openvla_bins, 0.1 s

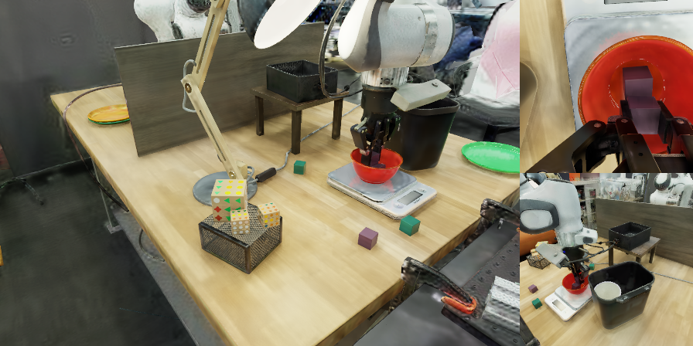R 250 -36 782, 2 87 49, -83 29 -48, 26. Camera 433, -2 -87 -49

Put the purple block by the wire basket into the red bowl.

128 129 129 128 128 128 0
